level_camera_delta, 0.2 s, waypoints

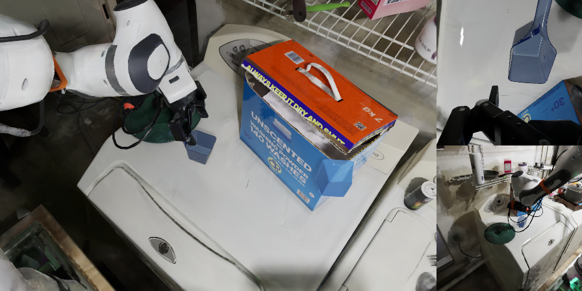R -47 681 471, 31 94 -16, 31 5 95, 88. Camera 801, 0 85 53, 100 0 0

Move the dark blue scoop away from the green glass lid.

R486509505503503497499
